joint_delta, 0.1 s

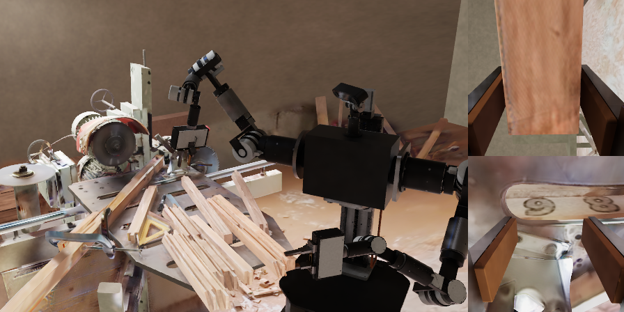R joints 85 50 -68 -106 129 94 -36, 326 -619 70, -1 -24 -97, 89 -45 11, 39. L joints 38 93 -40 -88 -9 35 62, 739 22 25, 72 -70 0, 0 1 -100, 38. Torso joints 305. Base. Head -35 31. Camera 1922 492 808, -82 -45 -34, -48 88 0

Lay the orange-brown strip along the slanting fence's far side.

R500500500500500500500501 L486500504492497518503496 B500500500 E501500
